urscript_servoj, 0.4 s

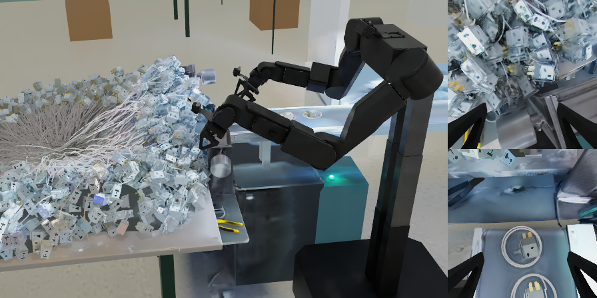R joints 1 38 -21 -87 -39 16 58, 406 -517 71, 66 -3 -75, -4 -100 1, 99. L joints 47 4 -17 68 20 -3 -81, 615 21 168, 45 -33 -83, -43 -89 12, 81. Camera 820 1654 1031, -14 -87 -48, -99 16 0
servoj([0.0130, 0.6699, -0.3649, -1.5124, -0.6767, 0.2861, 1.0110]) # right
rq_move(3) # right
servoj([0.8194, 0.0614, -0.2927, 1.1821, 0.3474, -0.0553, -1.4123]) # left
rq_move(49) # left

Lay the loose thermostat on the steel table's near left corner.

rq_move(1) # right
servoj([1.0332, 0.1161, -0.3898, 0.7655, 0.4765, -0.1068, -1.3398]) # left
